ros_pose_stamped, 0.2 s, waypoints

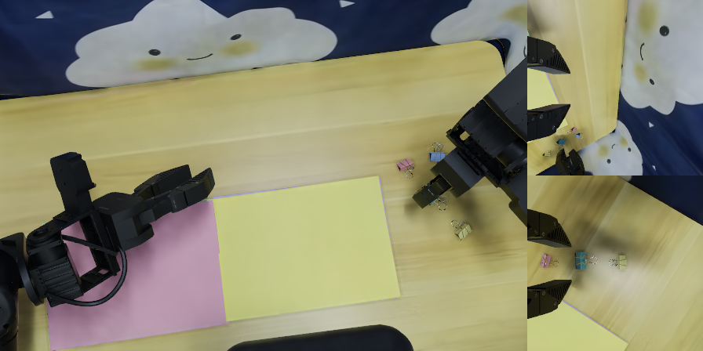R 314 -283 65, 0 1 -100, -54 84 1, 50. L 362 100 145, 45 -70 -56, -34 -71 62, 46. Camera 156 25 1018, 22 -3 -98, -13 -99 0
right_pose: {position: {x: 0.3145, y: -0.2834, z: 0.0653}, orientation: {x: 0.279, y: -0.960, z: -0.003, w: 0.001}}
right_gripper: {position: 0.0501}
left_pose: {position: {x: 0.3623, y: 0.1003, z: 0.1449}, orientation: {x: 0.879, y: -0.071, z: 0.287, w: 0.374}}
left_gripper: {position: 0.0458}

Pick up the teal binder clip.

right_pose: {position: {x: 0.3157, y: -0.2857, z: 0.0536}, orientation: {x: 0.287, y: -0.958, z: -0.003, w: 0.001}}
right_gripper: {position: 0.0502}
left_pose: {position: {x: 0.3620, y: 0.1003, z: 0.1451}, orientation: {x: 0.879, y: -0.072, z: 0.287, w: 0.374}}
left_gripper: {position: 0.0468}
